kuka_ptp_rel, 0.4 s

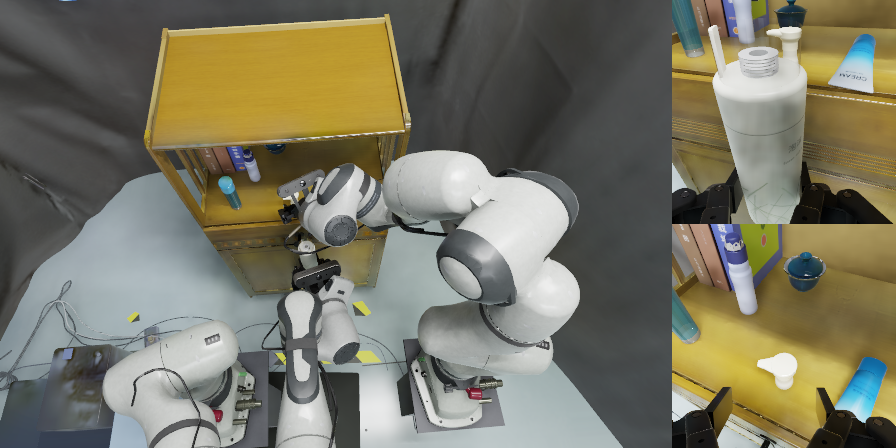R joints -15 3 51 -138 -116 169 122, 442 63 104, 65 29 -70, 41 -91 0, 72. L joints 21 -70 -120 -161 -17 168 -102, 313 47 -20, 87 23 -44, 26 -97 0, 47. Camera -138 -15 1081, 46 -2 -89, -8 -100 -2

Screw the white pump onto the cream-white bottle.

R: PTP_REL {A1 2.74, A2 13.13, A3 -1.19, A4 5.16, A5 -1.65, A6 -10.69, A7 -2.22}
R: GRIP(71.9)
L: GRIP(6.7)
